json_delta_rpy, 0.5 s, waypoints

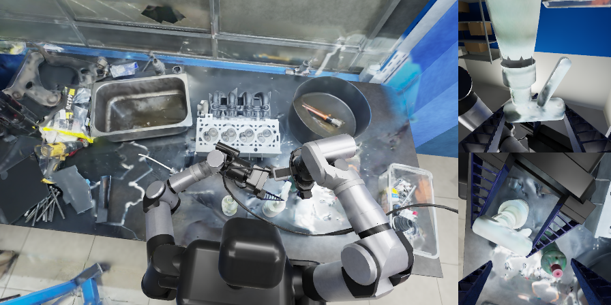R 334 -187 329, -1 10 -99, 97 22 1, 103. L 296 -162 313, -35 -94 1, 94 -35 -2, 71. Camera 62 36 1165, 39 3 -92, 10 -99 1

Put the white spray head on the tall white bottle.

{"right": {"position": {"x": 0.1, "y": 0.3, "z": -0.3}, "rotation": {"roll": 0.1, "pitch": 0.0, "yaw": -0.1}, "grip": 1.00}, "left": {"position": {"x": 0.0, "y": 0.6, "z": -2.5}, "rotation": {"roll": 0.2, "pitch": -0.3, "yaw": 0.0}, "grip": 0.36}}
